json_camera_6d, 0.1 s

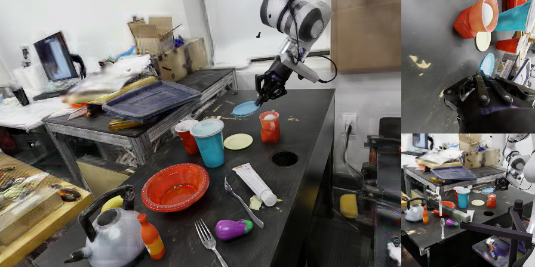R 205 -108 885, -48 81 35, -87 -38 -32, 5. Camera 441, -22 -86 -46
{"arm": {"position": [0.205, -0.108, 0.885], "rotation": [0.122, 0.452, -0.883, -0.868, -0.383, -0.316], "gripper": 0.005}}

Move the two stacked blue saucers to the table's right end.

{"arm": {"position": [0.237, -0.135, 0.912], "rotation": [0.042, 0.460, -0.887, -0.867, -0.424, -0.261], "gripper": 0.000}}
